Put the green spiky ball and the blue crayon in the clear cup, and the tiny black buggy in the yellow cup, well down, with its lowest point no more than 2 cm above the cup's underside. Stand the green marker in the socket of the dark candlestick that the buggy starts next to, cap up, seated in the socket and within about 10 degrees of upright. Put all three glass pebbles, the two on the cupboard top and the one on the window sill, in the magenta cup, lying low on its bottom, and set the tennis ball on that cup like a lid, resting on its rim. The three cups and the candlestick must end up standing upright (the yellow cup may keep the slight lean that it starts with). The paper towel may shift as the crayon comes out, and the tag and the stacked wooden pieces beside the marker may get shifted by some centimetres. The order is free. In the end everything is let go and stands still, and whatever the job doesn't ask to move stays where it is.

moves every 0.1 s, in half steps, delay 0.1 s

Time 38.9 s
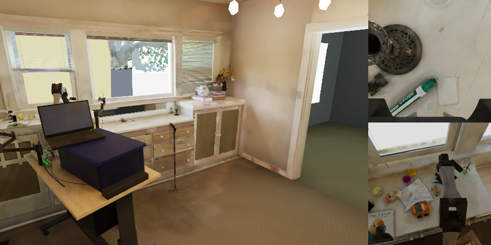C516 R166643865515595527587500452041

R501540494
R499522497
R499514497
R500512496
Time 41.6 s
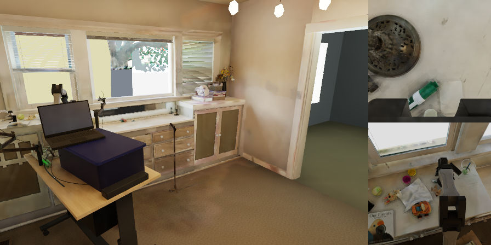C516 R166649864515595527587500452017

R502510497498500499493
R502510497
R502510497497500501504
R502510497
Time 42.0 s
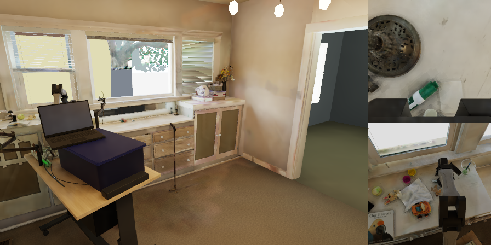C516 R166649864515595527587500452017

R502508497498500499490
R500508496
R502508497498500499504
R502510497
R502508497
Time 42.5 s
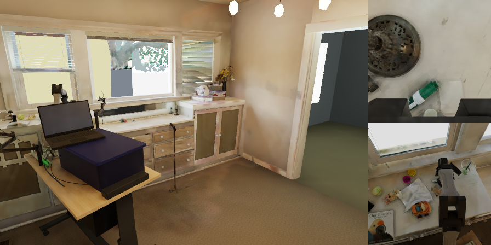C516 R166649864515595527587500452017

R502496497
R502484497
R501452498
R500418500
R487382513508496503500
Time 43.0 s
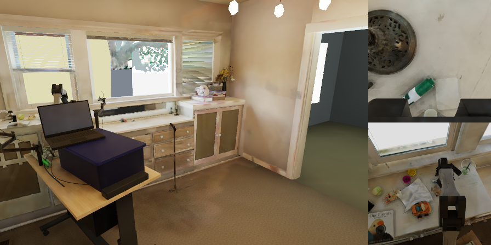C516 R167648862517596522587496452017

R475358525517490503500
R432368512522468502500
R392386496525444497500
R359402476528426494500
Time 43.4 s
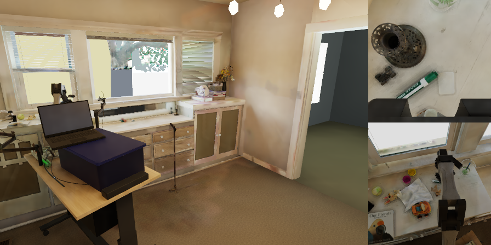C516 R162633864515595527590498457017

R352402469530418493500
R359402474534418498500
R366392481538420500500
R368398482537422504500
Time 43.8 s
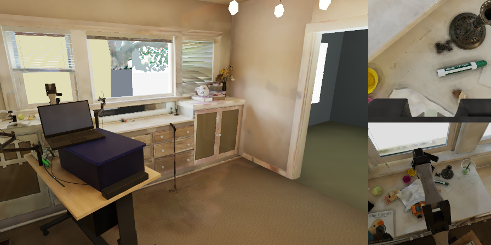C516 R135629858503592539600498499017

R363404481538422507500
R380448477531434507490
R397484476524448508504
R438516475512466503500
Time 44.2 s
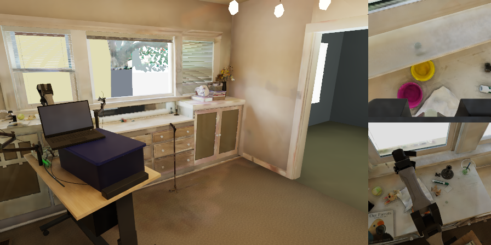C516 R111625855482584551594499535017

R465532476506480499500
R482518487503488499500
R487506490503492499500
R492496490503494499500
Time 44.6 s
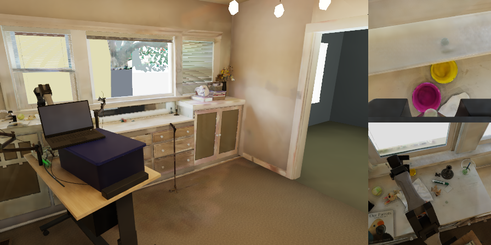C516 R104632853476582552590499543017

R495494490503494499490
R496492491501496498504
R498486492
R499484494
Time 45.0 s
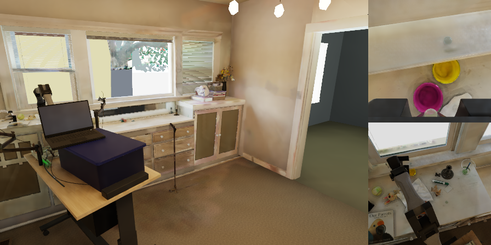C516 R104633853476582551590499544017

R499482494
R499484494
R499482497
R498482499
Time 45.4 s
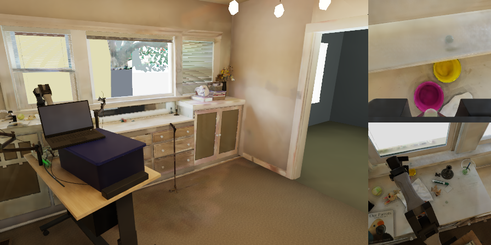C516 R104633852476583551589498545017

R499482502
R498482503
R498482503
R498482503502500504490
R498482503
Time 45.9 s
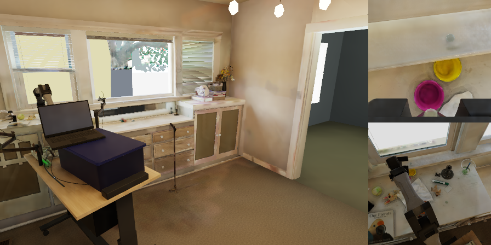C516 R104633852476583550589498546017

R498482503502500504504
R498484503
R498484503
R498484503
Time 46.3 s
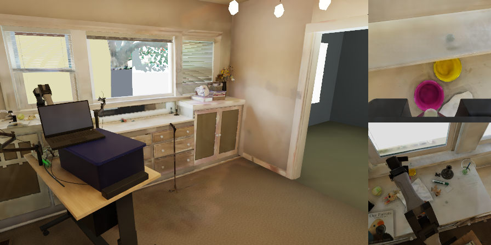C516 R104633852476583551589498546017

R498486503
R499490502
R499494502
hold
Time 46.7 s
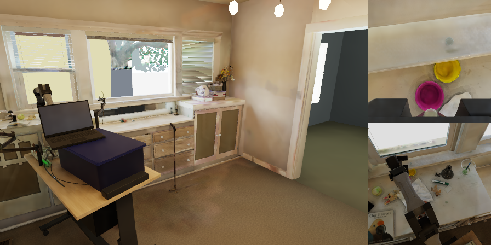C516 R103631852475582552589498546017

R500504500500500500490
R503506499498500499504
R503506499
R497514508
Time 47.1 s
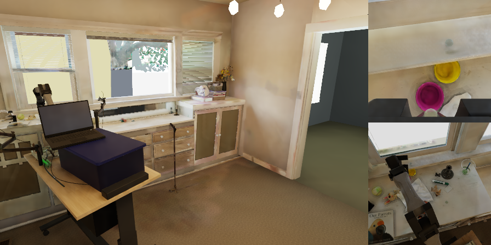C516 R103631852475582552589498546017

R495522516
R487540529498500499490
R483566539498500496504
R491598534494500491500
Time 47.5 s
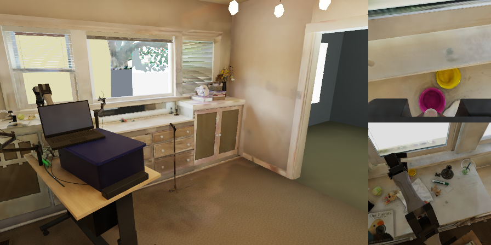C516 R101627855472579555589500546017

R500618526490500489500
R507610516490500489500
R506592509491500492490
R510576504491500492504
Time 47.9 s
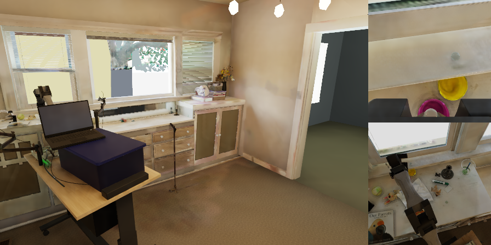C516 R099634859472579555589499546017

R513576498490502489500
R514576497490502489500
R514576497490502489500
R515576495490502489500
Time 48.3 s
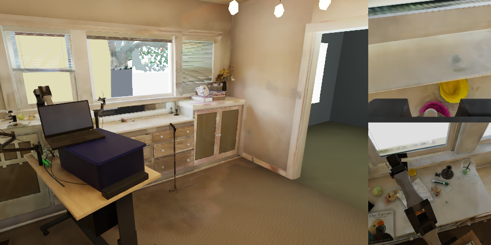C516 R098634859471578555589500547017

R515578495489502488490
R516572493489500488490
R513552494491500492504
R508522498
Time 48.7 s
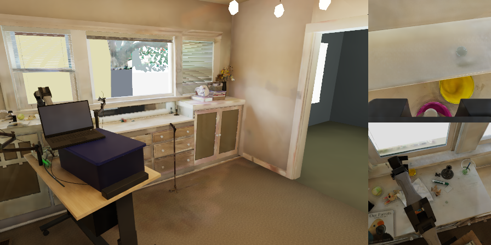C516 R099642859474581552589498546017

R502496501
R497488501
R497488501
R497488501502500501490
R497488501502500501504
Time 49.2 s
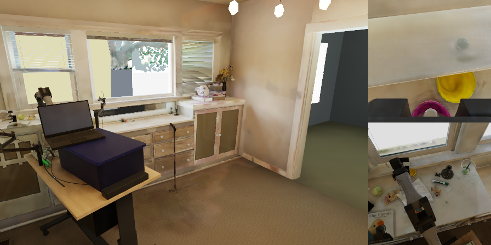C516 R100645859476583551589497546017

R496488502
R497490501
R496488502
R496488502
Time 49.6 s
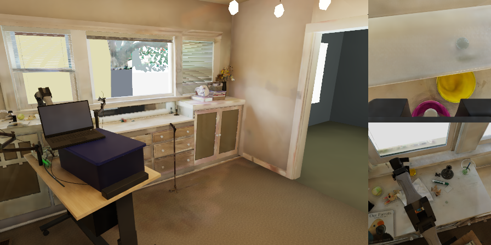C516 R100645859476583551589497546017

R496488502502500504490
R493488503
R496490502502500504504
R496490502
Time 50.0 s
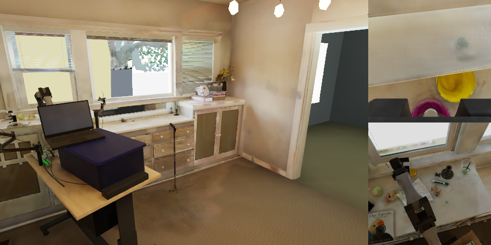C516 R101645858476583551589497546017

R497490501
R499492502
R499492502
R500492500502500501490
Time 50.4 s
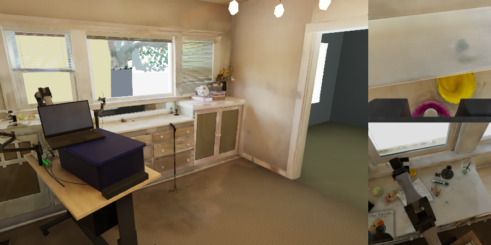C516 R100645859475582551589498546017

R501492498500500500504
R501494498500500500514
R501494498500500500511
R501494498500500500507
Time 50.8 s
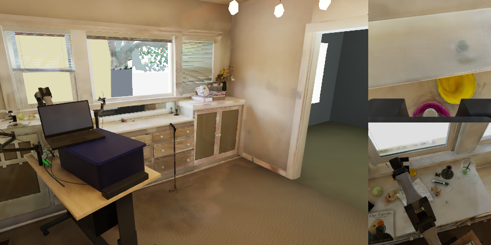C516 R100644859475582552589498546026

R501496498
hold
R501504498
R504504498
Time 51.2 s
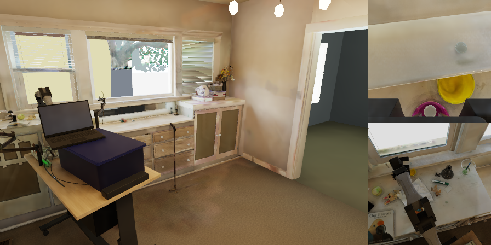C516 R100643859475582552589498546026

R501504498
R502494497
R502482497
R503448499502498501500
R497412508507498504500
R491374544522486514500
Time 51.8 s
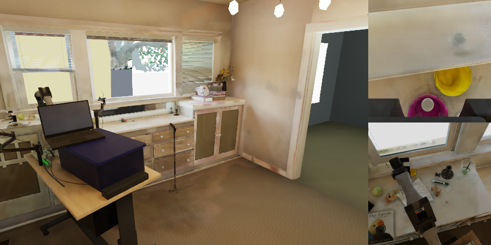C516 R102643857478585548589496546026

R490352576534476521500
R499364596537468523505
R508386604535466519505
R511436592528468512500
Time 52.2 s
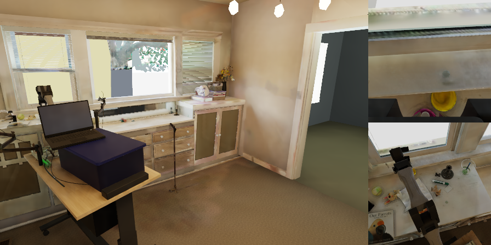C516 R101622867464574557584499554030

R504472578521472508500
R496512549510478504500
R487536532504484500500
R486556519498490496500
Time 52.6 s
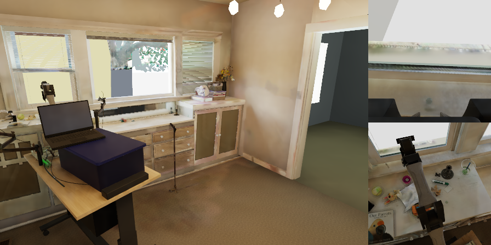C516 R104610879452563562578497563031

R487564513494494494500
R490564513494496494500
R494558510494498494500
R494552510494498494500
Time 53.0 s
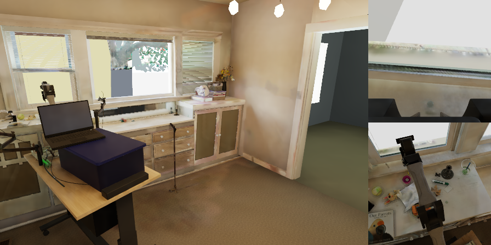C516 R103611879450562561576497565031

R494552510494498494500
R496550507496498495500
R500538504
R501520503
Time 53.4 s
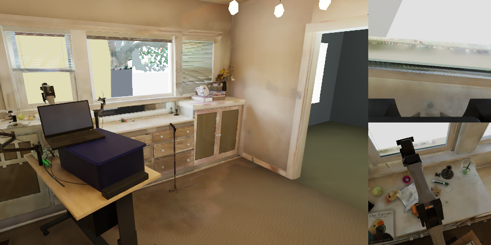C516 R102616880451564559575497566031

R503512499
R503512499
R503512499
R503508499
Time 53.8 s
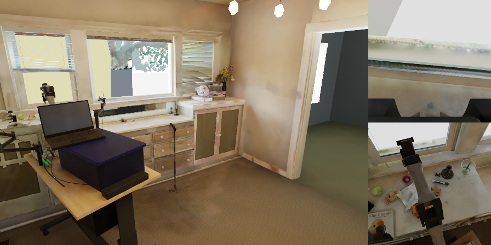C516 R102617880451564559575497566031

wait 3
R497508505
R494516510
R487532520
R481538531
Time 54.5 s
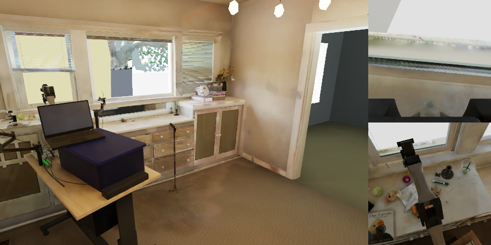C516 R102621881452565558575497566031

R483532527
R488522516
R493504507504502505500
R499506497
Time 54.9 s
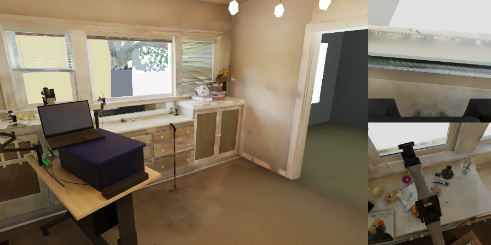C516 R100630885451565559575497566031

R503504492
R504504490
R505502491
R505504491
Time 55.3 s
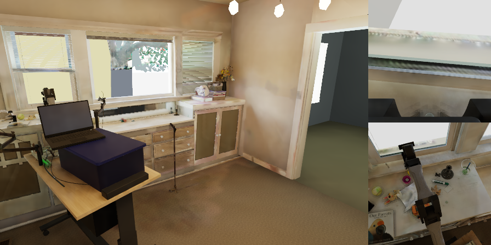C516 R099630885451563560575497566031

R504502490
R505504491
R505504491
R504504490
R504506490497500498476
R505510491497500498476
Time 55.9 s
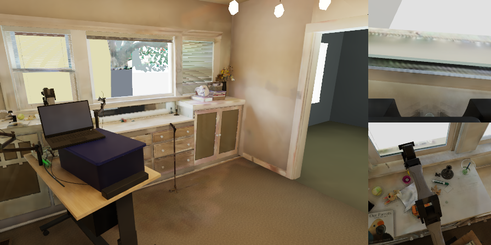C516 R099630885450563560575497566025

R505510491497502498489
R507510493
R507510493495502497500
R507510493495502497500
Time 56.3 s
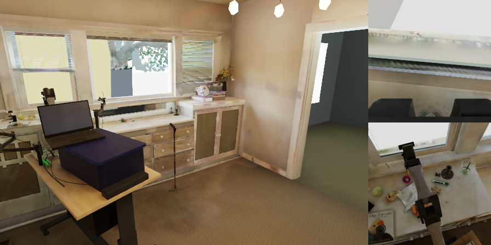C516 R099630885450562560575497566012

R507510493
R507510493
R507510493
R505510491
R504498493
R503486495
R504458490498488499490
R498432492503476502490
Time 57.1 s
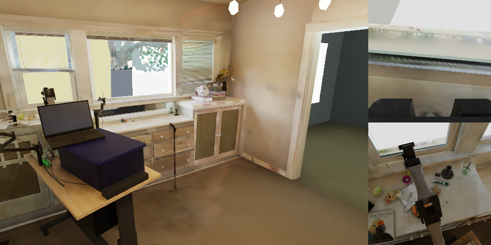C516 R101630883452566557575498566012

R499434478507448507490
R501438468513422513490
R510450443513404513490
R513450426512394515490
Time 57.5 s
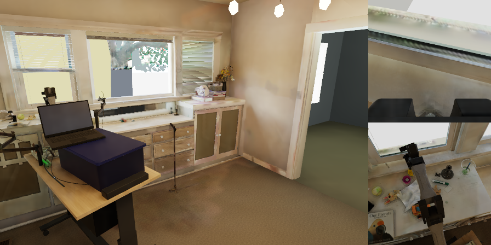C516 R104630878441570541558501581012

R508458423514394516490
R500458425518396520490
R492450436523412524490
R489450449528428527490
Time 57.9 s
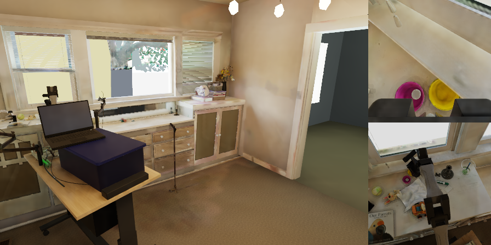C516 R111635863429570503515511598012

R489448468527452524490
R489442484525470520490
R486428503526484519490
R485422517524490517490
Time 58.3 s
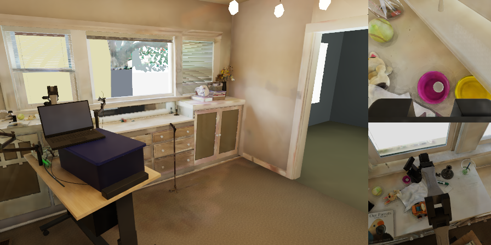C516 R112640855426566486492511599012

R485420521523494516490
R485422521521496515490
R486424522520496513490
R485424521520496513490
